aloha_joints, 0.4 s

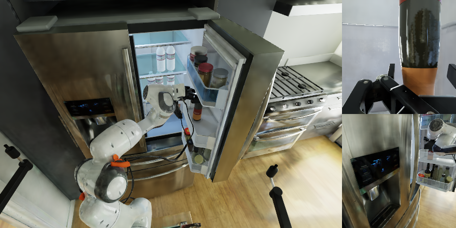R joints -101 -25 60 -111 -39 150 69, 537 -404 502, 26 -91 -34, 96 27 1, 76. Camera -228 -106 1097, 72 -12 -68, -16 -99 0
[-1.764, -0.444, 1.053, -1.931, -0.689, 2.620, 1.197, 0.86]

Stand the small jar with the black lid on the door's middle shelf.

[-1.519, -0.570, 0.844, -2.091, -0.607, 2.707, 1.119, 0.87]
